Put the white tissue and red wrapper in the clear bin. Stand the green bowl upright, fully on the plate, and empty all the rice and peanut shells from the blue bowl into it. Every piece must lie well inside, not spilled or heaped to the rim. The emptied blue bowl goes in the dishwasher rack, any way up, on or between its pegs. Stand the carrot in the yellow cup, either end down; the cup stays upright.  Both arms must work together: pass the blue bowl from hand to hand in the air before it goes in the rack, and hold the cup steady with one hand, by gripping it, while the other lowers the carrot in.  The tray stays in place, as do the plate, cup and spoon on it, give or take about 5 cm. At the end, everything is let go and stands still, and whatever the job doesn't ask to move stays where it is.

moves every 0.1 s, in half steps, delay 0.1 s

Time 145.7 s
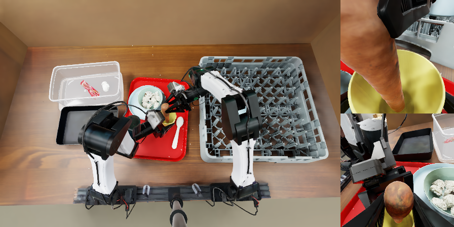C569 R492683328412530463470526592041 L500700324583525550551499414072

R502516499496500498491
R502514499496500498490
R502512499497500500495
R500506500
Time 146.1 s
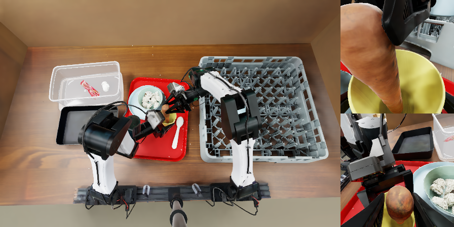C569 R492684328412530463470527592038 L500700324583525550551499414072

hold
hold
R500500500500500500515
R500500500500500500515
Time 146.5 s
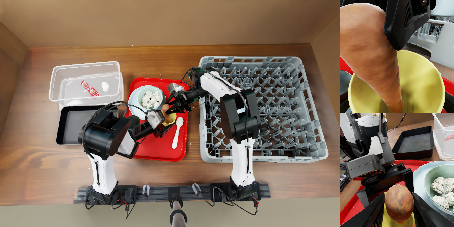C569 R492685328412530463470527591042 L500700324583525550551499414072

R500500500500500500507
hold
hold
hold
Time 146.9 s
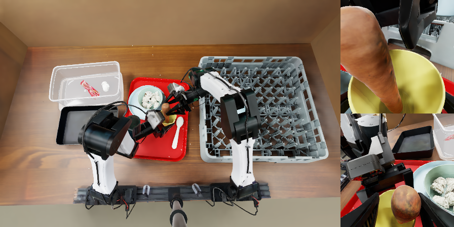C569 R492685328412530463470527591052 L500700324583525550551499414072

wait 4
R505498504
R511496505
R524490512
R535484521
R540468530511500502500
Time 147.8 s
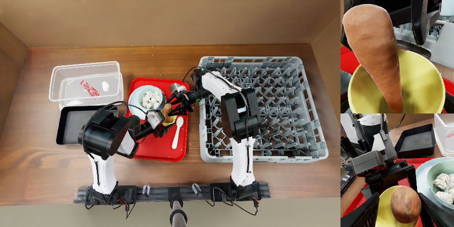C569 R495685327412529462471532590052 L500700324583525550551499414072

R542458534517498503500
R537438530525496504500
R530426527534496505500
R519430519538496504500
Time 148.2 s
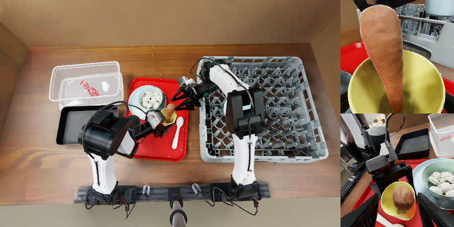C569 R502678331411528463472531591052 L500700324583525550551499414072

R514430512540496503500
R506438505534496502500
R504442505528496501500
R504454505520498500500
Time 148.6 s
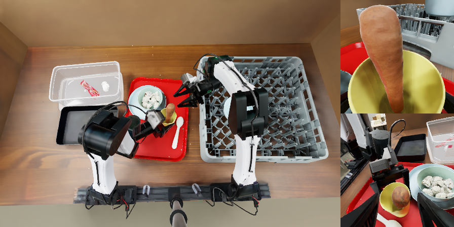C569 R504673333411530465471521593052 L500700324583525550551499414072

R504462505517498500500
R502462503516498498500
R502462503516498498500
R501466502513498501500
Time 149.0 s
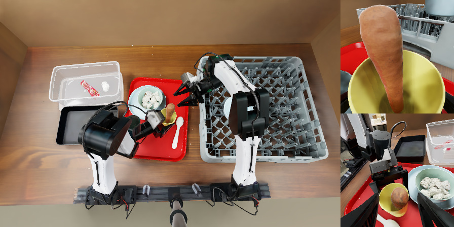C569 R504672333411531466470518594052 L500700324583525550551499414072

R501476502507500500500
R500492500
hold
hold
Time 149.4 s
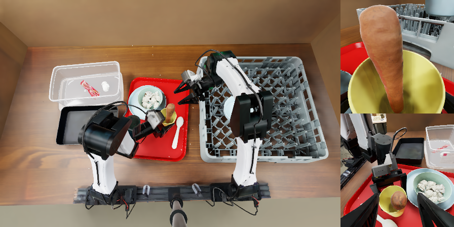C569 R504668333411532467470513594052 L500700324583525550551499414072

hold
L500500500500500500514
hold
hold
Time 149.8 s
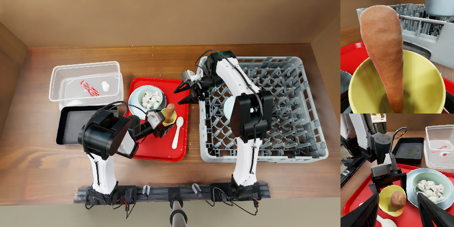C569 R504668334411533467470513594052 L500700324583525550551499414079

L500500500500500500491
L500500500500500500491
L500500500500500500495
hold
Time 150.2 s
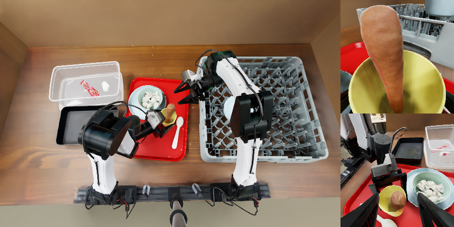C569 R504668334411533467470513595052 L500700324583525550551499414076

hold
hold
L500500500500500500519
L500500500500500500519
L500500500500500500510
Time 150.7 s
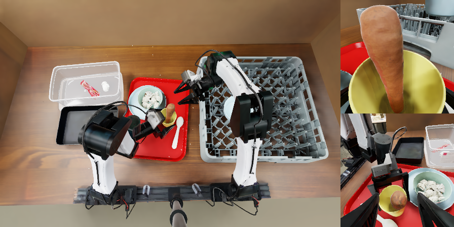C569 R504668333411533467470514594052 L500700324583525550551499414089

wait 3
L492498496
L487496492
L471492481
L457486469
L443476460
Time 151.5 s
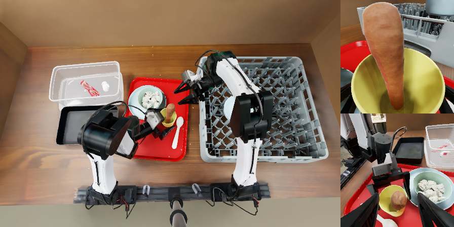C569 R504668333411533467470514594052 L498700323583526550552498415094

L442466455
L447452455504506499500
L454440454504508499500
L467436462509508498500
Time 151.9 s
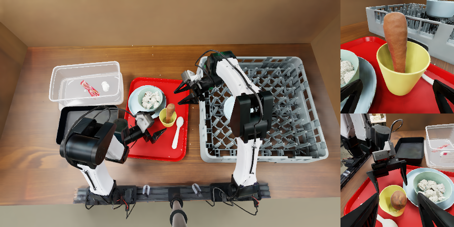C569 R504668333411533467470514594052 L488695318581528551554495416094

L479440468512508499500
L490468473507508500500
L495486479506506501500
L496500481
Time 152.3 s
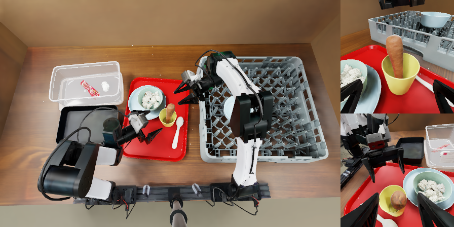C569 R504668333411533467470514594052 L485687316583525551553498415094

L495502484
L495500484
L497500485
L496502488
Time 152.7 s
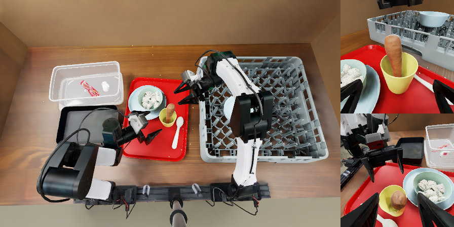C569 R504668333411533467470514594052 L484687315583525550552498415094

L498500494
L499500496
hold
hold
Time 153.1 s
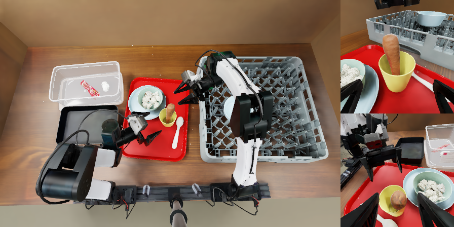C569 R504668333411533467470514594052 L484687314583525549551499414094

hold
hold
hold
hold
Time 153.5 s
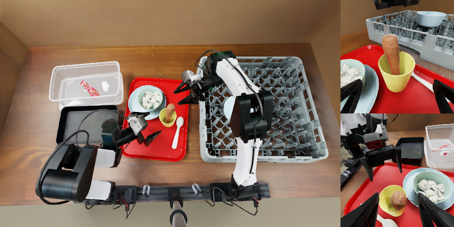C569 R504668333411533467470514594052 L484687314583525549551499414094

hold
hold
hold
hold
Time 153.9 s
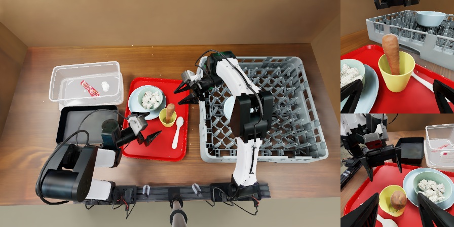C569 R504668333411533467470514594052 L484687314583525549551499414094

hold
hold
hold
hold
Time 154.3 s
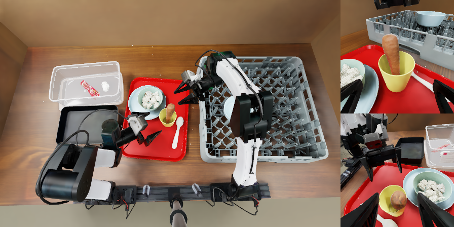C569 R504668333411533467470514594052 L484687314583525549551499414094

done
